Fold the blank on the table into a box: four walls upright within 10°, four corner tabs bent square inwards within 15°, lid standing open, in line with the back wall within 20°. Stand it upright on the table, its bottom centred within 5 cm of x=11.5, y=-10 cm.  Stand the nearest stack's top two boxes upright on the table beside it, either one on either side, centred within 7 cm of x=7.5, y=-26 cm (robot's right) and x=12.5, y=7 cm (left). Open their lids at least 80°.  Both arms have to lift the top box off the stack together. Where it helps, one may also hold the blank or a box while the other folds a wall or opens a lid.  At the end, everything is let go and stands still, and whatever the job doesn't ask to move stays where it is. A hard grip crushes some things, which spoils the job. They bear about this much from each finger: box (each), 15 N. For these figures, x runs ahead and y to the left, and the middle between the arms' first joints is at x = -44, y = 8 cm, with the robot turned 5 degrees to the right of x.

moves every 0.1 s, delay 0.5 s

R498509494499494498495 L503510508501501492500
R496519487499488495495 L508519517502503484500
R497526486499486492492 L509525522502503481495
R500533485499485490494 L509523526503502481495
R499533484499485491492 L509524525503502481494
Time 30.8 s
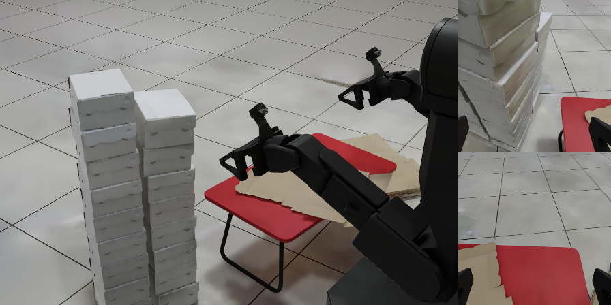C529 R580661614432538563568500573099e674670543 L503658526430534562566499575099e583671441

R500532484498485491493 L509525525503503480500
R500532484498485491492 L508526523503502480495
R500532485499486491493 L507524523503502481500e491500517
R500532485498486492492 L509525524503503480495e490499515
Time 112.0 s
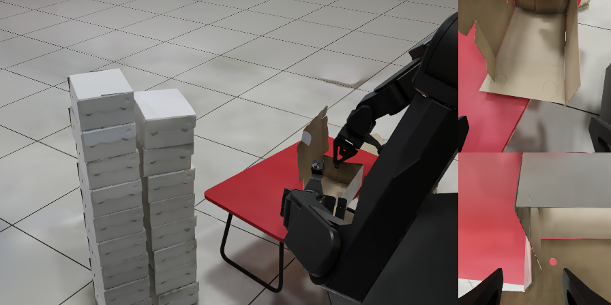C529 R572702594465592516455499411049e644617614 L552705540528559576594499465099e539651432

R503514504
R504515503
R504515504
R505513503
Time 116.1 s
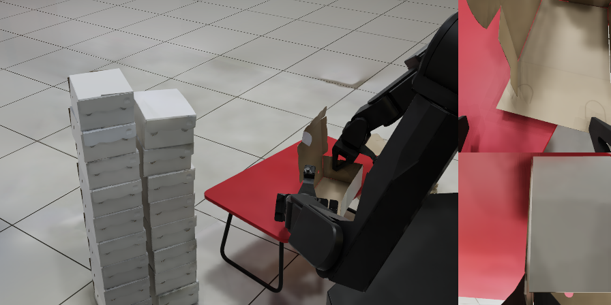C529 R571711596467593517454500411002e642622612 L547714552519560577597500475099e542656443

L511498510501503500492
L511498507501502499492
L512498506501502499492
L511498507501502499492
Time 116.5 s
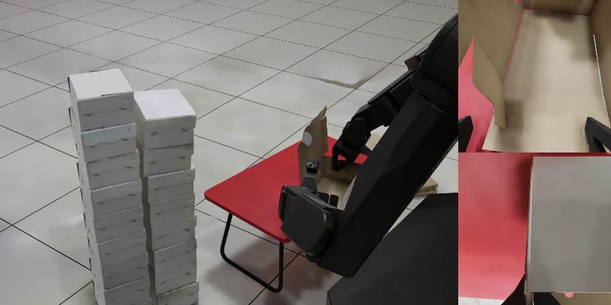C529 R571711596467593517454500411002e642622612 L552714557530560574593499463090e539655450

L512498507501502499492
L509498506500501499492
L504498504500501500492
L501498502501501500492
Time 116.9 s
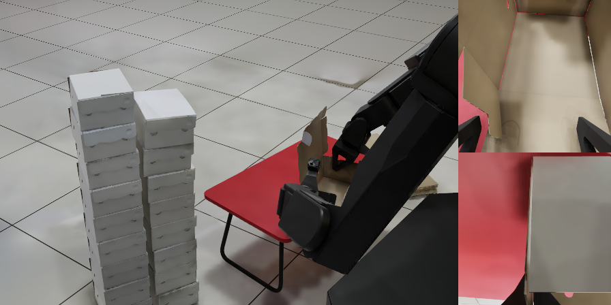C529 R571711596467593517454500411002e642622612 L552714558532560574592500460077e539655453

L501499501500500500492
L500500500499500500492
L501500500500500500492
L501499501501500500492
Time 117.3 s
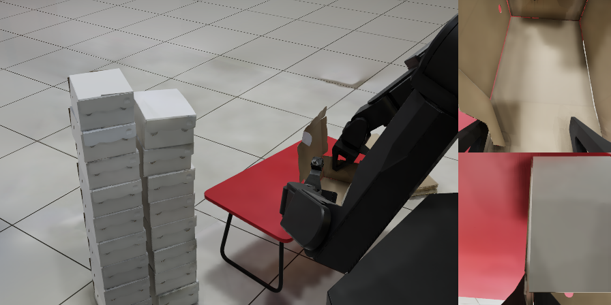C529 R571711596467593517454500411002e642622612 L555714559533559573591499459064e539655454

L501500500500500500492
L501500500500500500493
hold
hold
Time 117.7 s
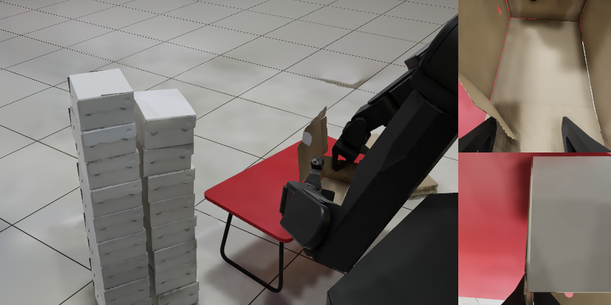C529 R571711596467593517454500411002e642622612 L555714559534559573591499459052e539655454

hold
hold
hold
L503500504500503500500
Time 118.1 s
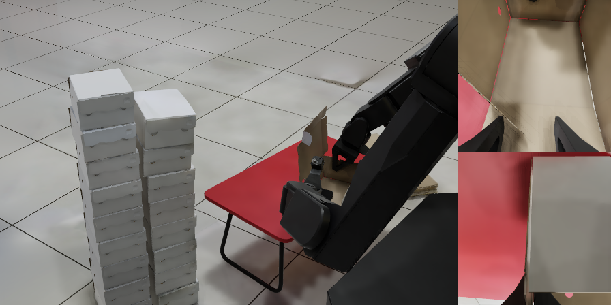C529 R571711596467593517454500411002e642622612 L555714559534559573591499459040e539655454

L505500508500505500500
L504500510500504500500
L500500509
L498503502
L497504499
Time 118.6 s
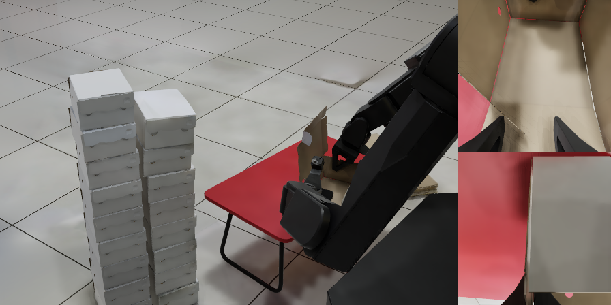C529 R571711596467593517454500411002e642622612 L555713559534559573591499458040e539655455

L491500485499500501495
L487496471499500501495
L485496472
L487501464499499501492
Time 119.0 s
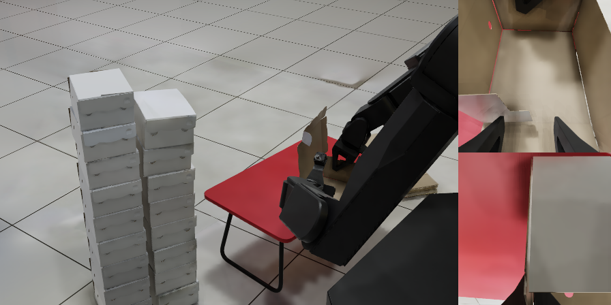C529 R571711596467593517454500411002e642622612 L558713563538558572589499454040e539655458

L493501462499499500495
L495499465500499501492
L494508469499499501492
L497511477500499501492
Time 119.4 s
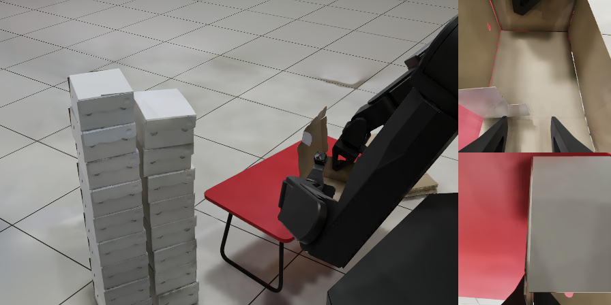C529 R571711596467593517454500411002e642622612 L557711559538558572588499453035e538654455

L497511481500499501492e505501485
L498515485498499501492
L497514492499499501493
L497513496499499501495
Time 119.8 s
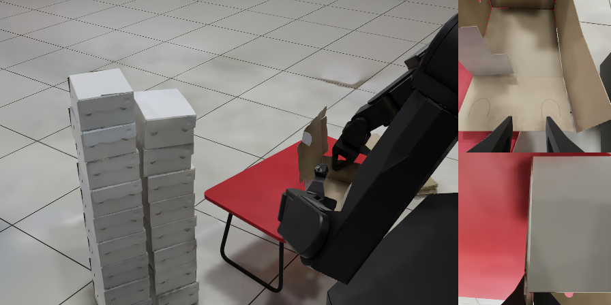C529 R571711596467593517454500411002e642622612 L557713548539559571588499453024e537653445

L498514496498499500495
L502509501499499500495
L504507503
L504504505
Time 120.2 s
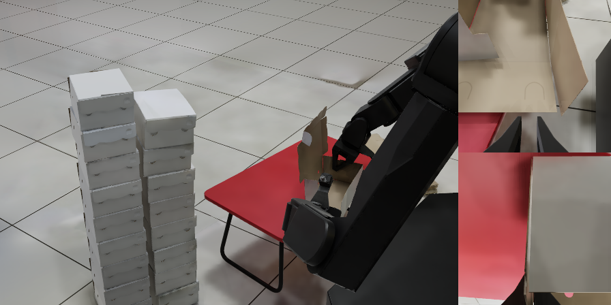C529 R571711596467593517454500411002e642622612 L558716544539558572588500453011e539653441

L503504504
L502504503
L500504501
L500503500
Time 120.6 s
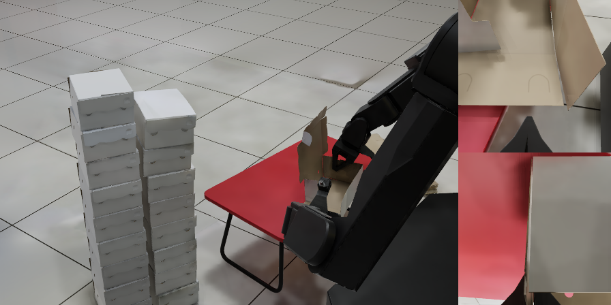C529 R571711596467593517454500411002e642622612 L558719544538558572589500454000e540654442

L499503499
L499503498
L499503498
L498503499
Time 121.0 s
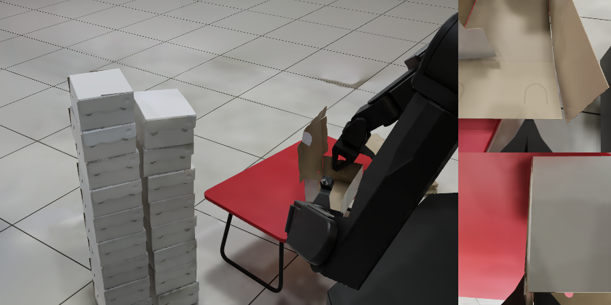C529 R571711596467593517454500411002e642622612 L559719546538558572589500454000e541655444

L498503499
L499502499
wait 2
L497499490
L495498481
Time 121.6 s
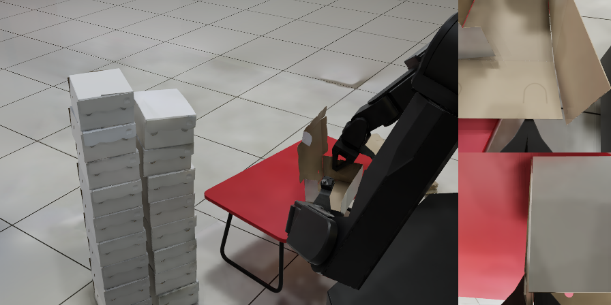C529 R571711596467593517454500411002e642622612 L560720546537559572589499454000e541655444

L503490475500497500500
L512483471499494501500
L522477480501494500500
L523474493503494499500
L513480506503495500500
L508487514502496500500
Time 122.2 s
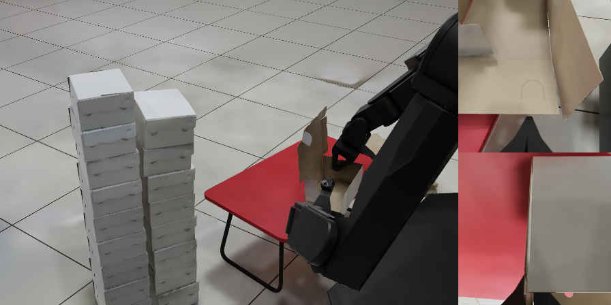C529 R571711596467593517454500411002e642622612 L560720544537559572589500455000e542655442

L507493520502495500500
L512492523503496499500
L500495519
L485498515
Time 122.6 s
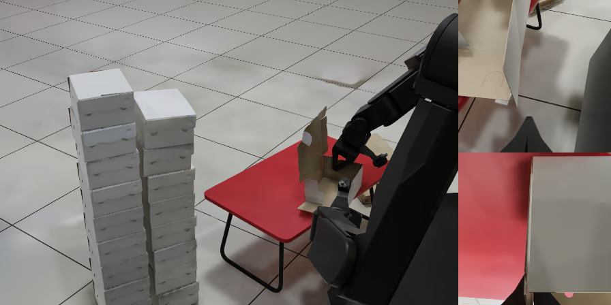C529 R571711596467593517454500411002e642622612 L568715537531560574593499462000e547656432

L475501516
L470499521500500501500
L478497524501503500500
L482498524500505500500
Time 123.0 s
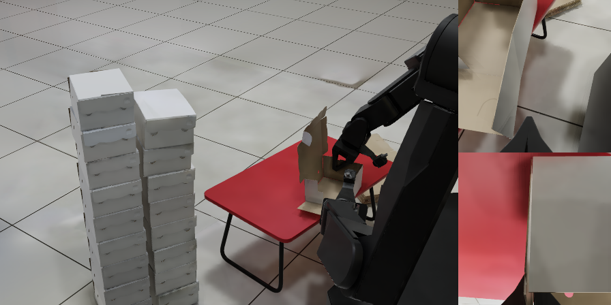C529 R571711596467593517454500411002e642622612 L571713544527559576594499467000e550659435

L488499521500506500500
L494500519500507500500
L500502514499506500500
L501502512499504501500
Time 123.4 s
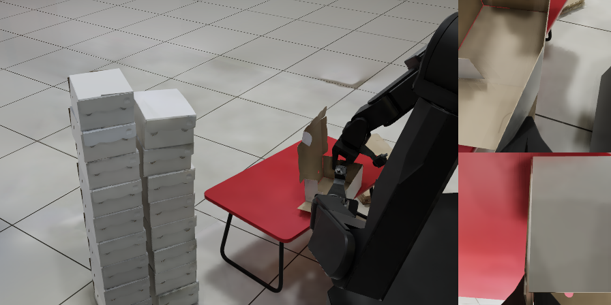C529 R571711596467593517454500411002e642622612 L566714550529559575594499465000e548659441

L496499493
L489499475
L485499471
L481501463
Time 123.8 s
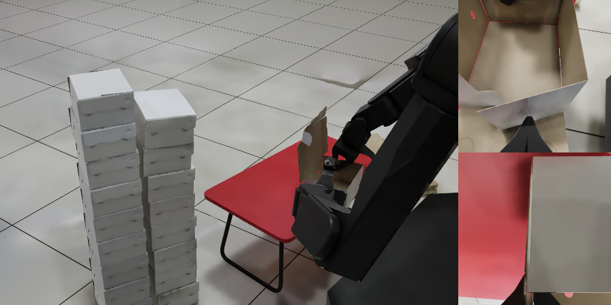C529 R571711596467593517454500411002e642622612 L562713558535559573590499457000e543657451

L485497464
L486495470
L488505477
L495511485
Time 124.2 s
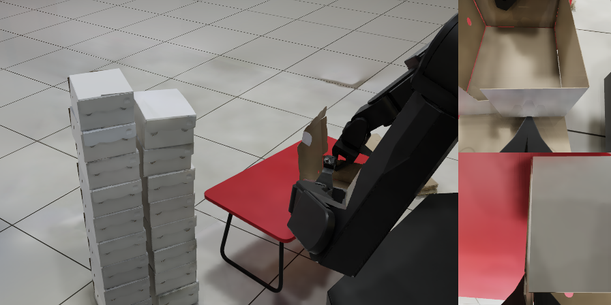C529 R571711596467593517454500411002e642622612 L561713556537559572589500454000e541656451

L497514487
L498516491
L500515496
L502513499
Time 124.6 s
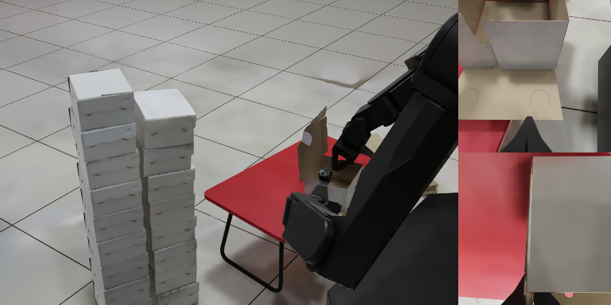C529 R571711596467593517454500411002e642622612 L558714546537560571589499454000e539653442

L505508501
L505503504e507505503
L504502504
L504500506
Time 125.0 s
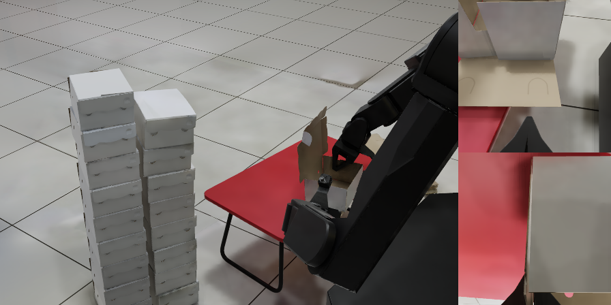C529 R571711596467593517454500411002e642622612 L557717543537559572589501454000e539654441

L502500506
L500500505
L498500503
L497499502
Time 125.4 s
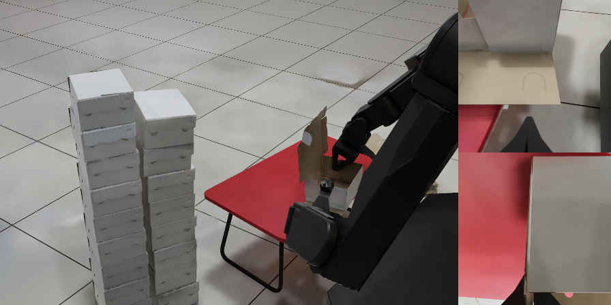C529 R571711596467593517454500411002e642622612 L559720544537560571588501453000e540655442

L496499501
L497499501
L497499501
L497499501
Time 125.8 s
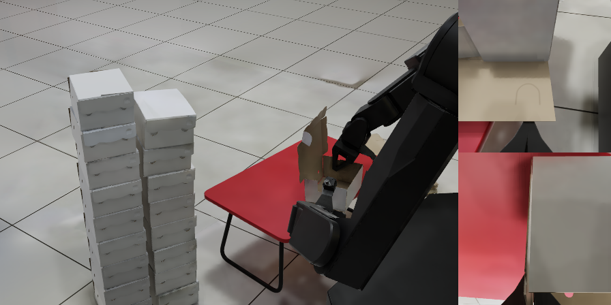C529 R571711596467593517454500411002e642622612 L561720546538559571588499453000e542656444

L497499501
hold
hold
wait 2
L500493501
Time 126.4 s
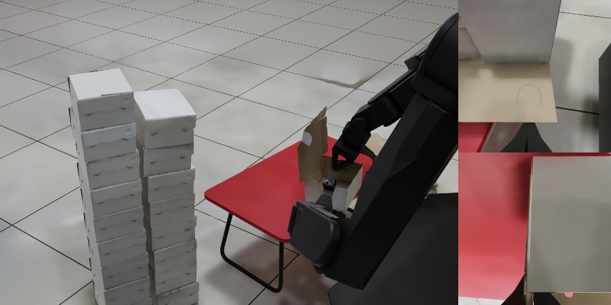C529 R571711596467593517454500411002e642622612 L561720546538559571589499454000e542656444

L501486502
L502478508
L503474511
L503476515
L504477518503501500500
L504479521503501499500
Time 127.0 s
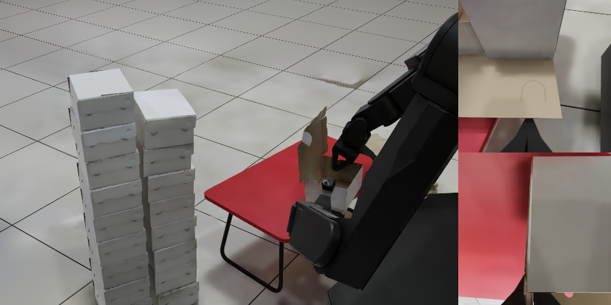C529 R571711596467593517454500411002e642622612 L560720546536561570589499454000e542656444

L503481521503501499500
L501485516
L502490512
L502493510
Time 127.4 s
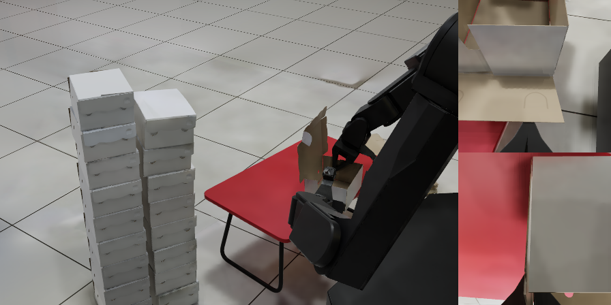C529 R571711596467593517454500411002e642622612 L561715549536562570589498455000e542656445

L502493511
L501494508
L500497506
L501498506
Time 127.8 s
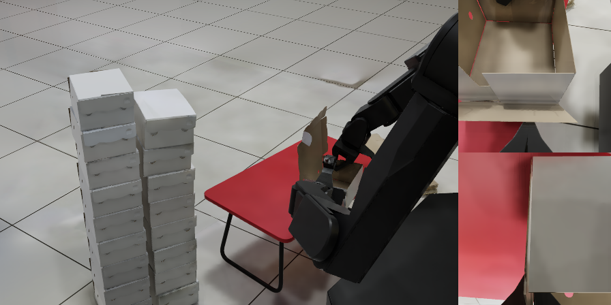C529 R571711596467593517454500411002e642622612 L562710555537560571589498455000e542657449

L501498507
L501497506
L500498503
hold
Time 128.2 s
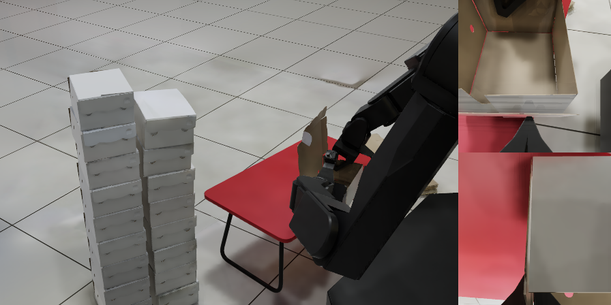C529 R571711596467593517454500411002e642622612 L563709558538559571589499454000e542657451

hold
hold
hold
hold
